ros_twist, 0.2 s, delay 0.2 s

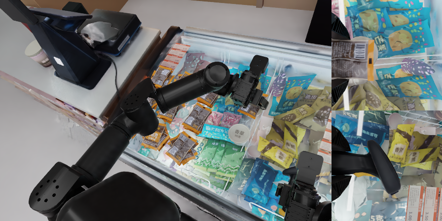R 331 -244 25, 34 3 -94, 10 -99 0, 40. L 598 -27 9, 33 -4 -94, -8 -100 1, 66. Camera 145 -164 820, 30 47 -83, 48 -82 -30

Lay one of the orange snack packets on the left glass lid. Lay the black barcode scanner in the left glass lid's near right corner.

right_twist: {linear: {x: 0.000, y: 0.000, z: 0.000}, angular: {x: 0.00, y: 0.00, z: 0.00}}
right_gripper: {position: 0.022}
left_twist: {linear: {x: -0.001, y: -0.002, z: 0.001}, angular: {x: 0.00, y: 0.00, z: 0.00}}
left_gripper: {position: 0.059}
